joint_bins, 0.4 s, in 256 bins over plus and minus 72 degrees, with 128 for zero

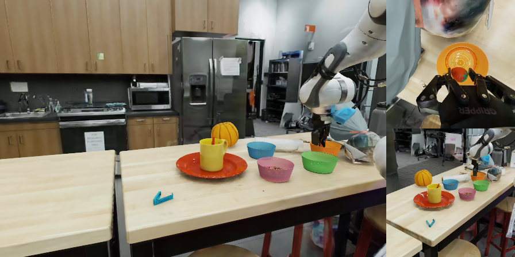R joints -35 4 -6 -130 -8 142 -42, 411 -381 28, 2 -17 -98, -11 98 -17, 56. Camera -53 635 337, 79 -57 -22, -59 -81 -1

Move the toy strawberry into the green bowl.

128 128 128 128 128 128 128 149
